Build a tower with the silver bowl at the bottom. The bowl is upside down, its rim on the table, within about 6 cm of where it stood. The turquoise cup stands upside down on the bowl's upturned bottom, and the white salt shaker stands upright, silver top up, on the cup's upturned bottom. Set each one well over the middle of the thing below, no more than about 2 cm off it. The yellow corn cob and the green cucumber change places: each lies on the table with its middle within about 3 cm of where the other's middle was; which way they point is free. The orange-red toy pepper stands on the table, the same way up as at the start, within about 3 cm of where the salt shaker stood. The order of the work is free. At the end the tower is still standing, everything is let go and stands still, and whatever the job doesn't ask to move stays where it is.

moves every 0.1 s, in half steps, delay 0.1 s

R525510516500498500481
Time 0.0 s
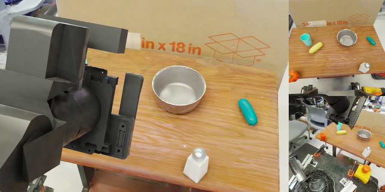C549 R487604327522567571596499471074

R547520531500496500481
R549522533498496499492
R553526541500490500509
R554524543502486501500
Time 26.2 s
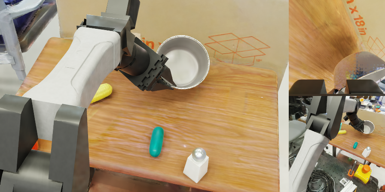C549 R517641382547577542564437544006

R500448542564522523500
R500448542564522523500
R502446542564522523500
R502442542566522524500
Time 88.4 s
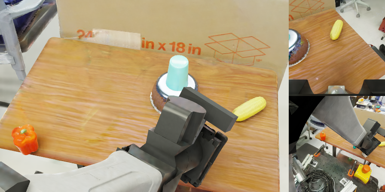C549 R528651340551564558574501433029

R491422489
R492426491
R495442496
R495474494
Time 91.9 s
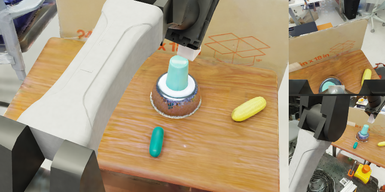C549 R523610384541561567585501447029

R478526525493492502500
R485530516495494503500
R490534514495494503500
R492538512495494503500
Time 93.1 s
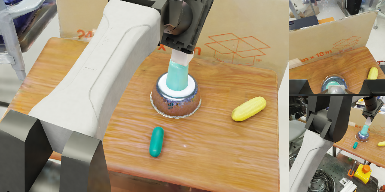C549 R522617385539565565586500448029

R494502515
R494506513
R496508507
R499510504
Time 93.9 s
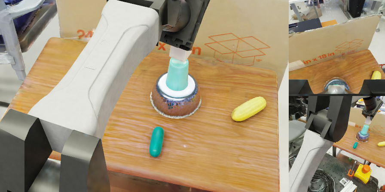C549 R521617387538563568587501450029

R501504496
R501500496
hold
R501496498
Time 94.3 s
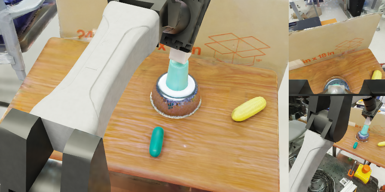C549 R521618387538564567587501450029

R501494498
R501494498
R501494498
R501496498
R501494498
R501496498
R502500501
R502508501
R502510501
R503512503
R503504503
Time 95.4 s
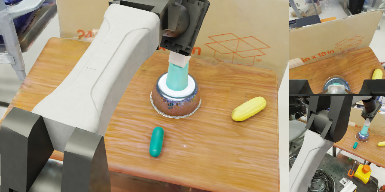C549 R520621387537566566587501450029

R504496507
R503498505
R503494503
R502494501
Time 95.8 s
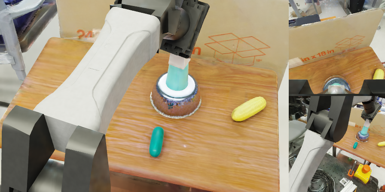C549 R521622388537564567587501450029

R501494498
R499494496
R499494496
R500494494
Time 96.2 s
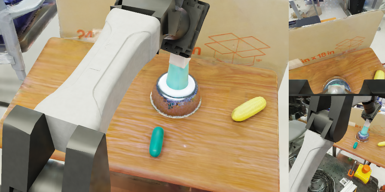C549 R521622388538564567587501451029

R499494496
R499494496
R499494496
R499494496
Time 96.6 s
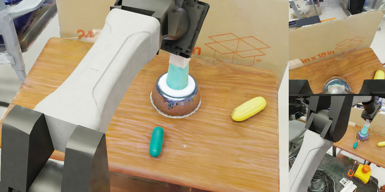C549 R521622388538564567587501451029

R499494498
R499496498
R499496498
R499496498
R500496500
R500496500
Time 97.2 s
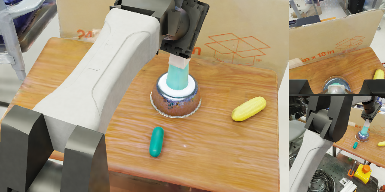C549 R521622388537564567587501451029

R502496501
R501496502
R501496502501500498534
R499496502501500498534
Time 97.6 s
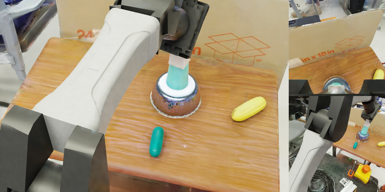C549 R521622388537564567587501451038

R501496502501500498524
R502496501
R502496501
R501496502
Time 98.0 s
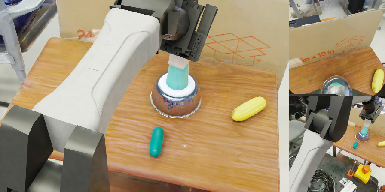C549 R521622388537564567587501451062

R502496501
R490476478
R478454456
R459446440
R446444442502502501500
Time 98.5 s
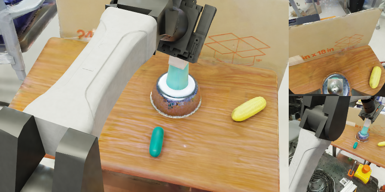C549 R519616381538564567587500450062

R438462448
R427494459497502503512
R421522464492502506512
R418534467490504505507
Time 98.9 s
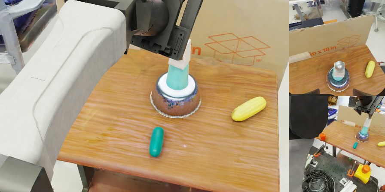C549 R508608373538563568587500451076

R443530481493504504500
R444528479494506505500
R441526474496508505500
R429532466494508505500
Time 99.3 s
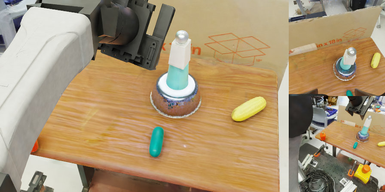C549 R498611369537566565587500451074

R443524481497506503500
R442526485499506504500
R441532480497508503500
R429540471494508505500
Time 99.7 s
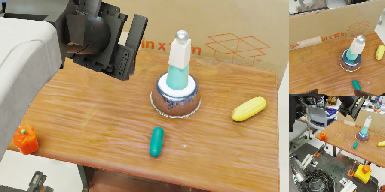C549 R487613365536568564587500451074

R442530483497506503500
R441530480499506504500
R443534475499506504500
R432540467497508503500
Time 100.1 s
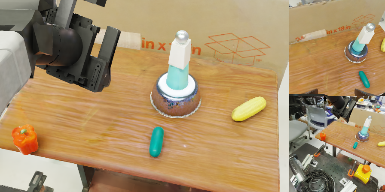C549 R477616360536569563587500451074

R445530482499506504500
R444530485499506504500
R444536477499506504500
R434544468497506503500
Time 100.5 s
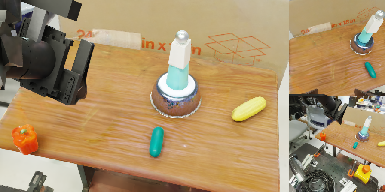C549 R467619357535570562587500451074

R447536476
R444536479499506502500
R445538475501508502500
R437546467499508502500
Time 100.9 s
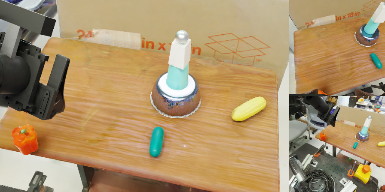C549 R457623352534571561587500451074

R448538478499506502500
R451540481501506502500
R458542481501508502500
R457550477499508502500
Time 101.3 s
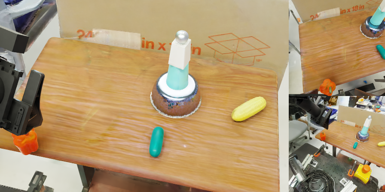C549 R448627348533572561587500451074

R454546480
R467536490501506502500
R480538498502506501500
R489540503502506501500
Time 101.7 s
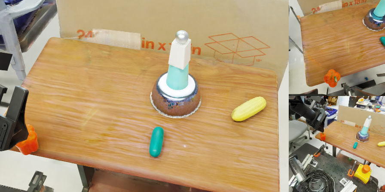C549 R442631345533572561587501451074

R488544505
R488546505
R488546505
R486550504
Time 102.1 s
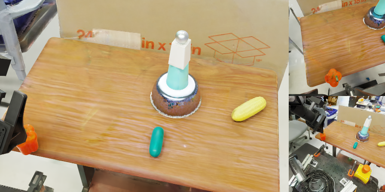C549 R441632345533571562587503451074

R487554502
R489554503494502498500
R491546502494504498500
R493540502494504498500
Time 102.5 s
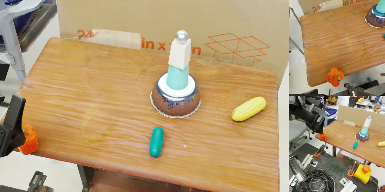C549 R440635345533572561587502450074

R493534502
R495532503
R496532501
R496532501
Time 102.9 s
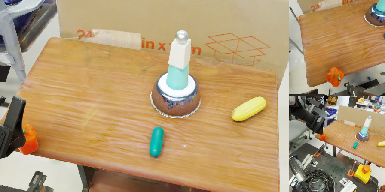C549 R440636345534572561586502450074

R496528501
R496516501
R498506501
hold
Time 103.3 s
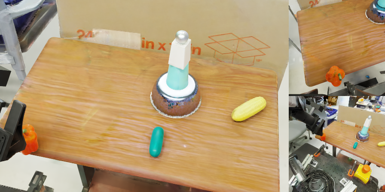C549 R439639346534573559586501449074

hold
R502504499
R501504496
hold
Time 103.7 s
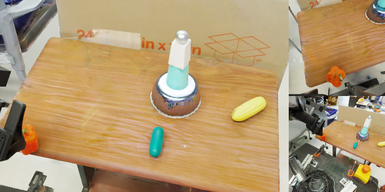C549 R439639346535573560586501449074

hold
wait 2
R508516515
R516534532
R523546542
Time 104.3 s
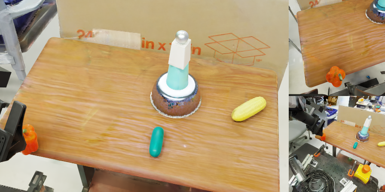C549 R439641347535572560586501449074

R526548545
R520534539
R509522534503494503500
R503512526503494503500
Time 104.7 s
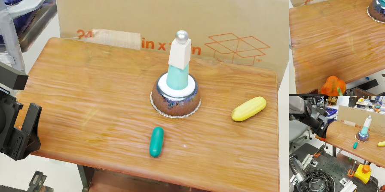C549 R444649352537573558585499447074

R501508519503494503500
R500506513
R500506508
R500506506499496502495
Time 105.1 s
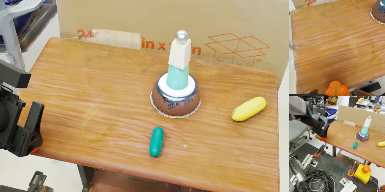C549 R443649354535572560586500449074

R501506504498498501495
R501506502497498503491
R502504501497498503491
R501500502499498502491
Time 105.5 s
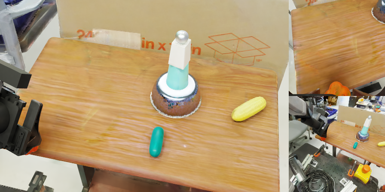C549 R443650354535572560586501449055

R501498502499498502491
R499498502500498500491
R499498502500500500491
R499498502500500500495
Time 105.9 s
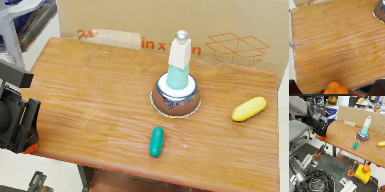C549 R444650354534573560587501450047

R499498502500500500495
R498482499500500500491
R499468498500500500495
R495442494500500500495
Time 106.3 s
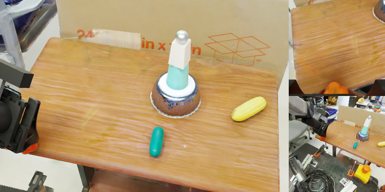C549 R444650354534573559587500450044

R494416492502502501495
R496424493504502501505
R500438492
R501462490
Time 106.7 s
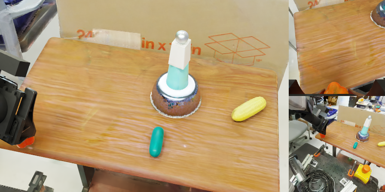C549 R443642355534573560587501450044

R501478490
R500478492
R499478496
R498476499
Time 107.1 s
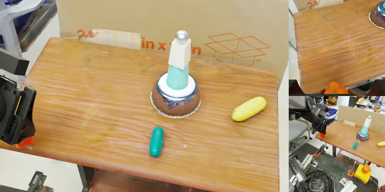C549 R444642353534574558586499450044

R498478501
R497484503
R499492502
hold
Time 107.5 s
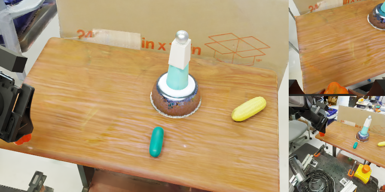C549 R443639353534573560586501449044

hold
hold
hold
hold
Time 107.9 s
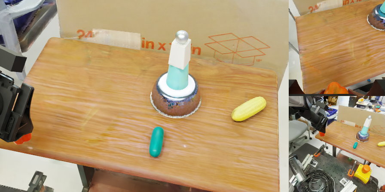C549 R444639353534572560586501449044

R530500498
R559498497498498501500
R559498497
R575500493
R573506493496494501500
R576510489495490503500
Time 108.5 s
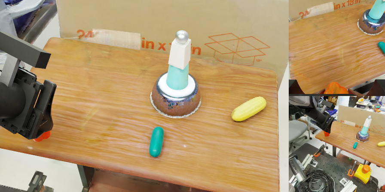C549 R456637352536573558585500447044

R578508490495490503500
R584506490498490501500
R582506491498488501500
R549508496499488502500
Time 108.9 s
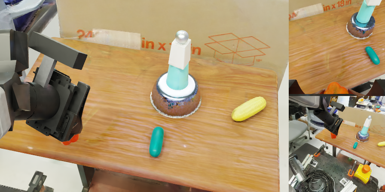C549 R471636351536574557584499446044

R547508495499486502500
R557510492499488502500
R570510488499488502500
R557508490499490502500
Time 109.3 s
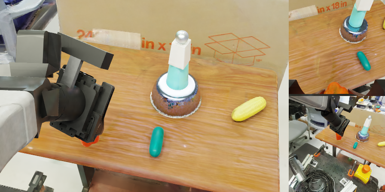C549 R481636349535575557585499448044

R557508490502490501500
R557510490502488501500
R569510487501488502500
R555510489501490502500
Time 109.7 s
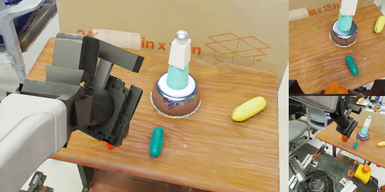C549 R492636347534575557586500449044

R557510490502490501500
R557510490502488501500
R570510490502486501500
R555512491502490501500
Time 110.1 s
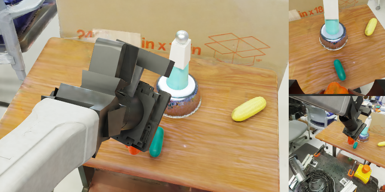C549 R503635345534575557586500449044

R559514492502490499500
R562516495504488499500
R566518497504486499500
R579526492504488499500
